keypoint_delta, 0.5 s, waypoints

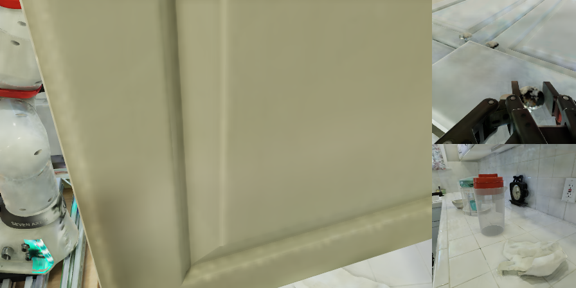R -131 966 785, 43 79 -43, -9 51 85, 32. Camera 829, 0 65 76, 100 0 0

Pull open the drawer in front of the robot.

R458493492481529531488494478
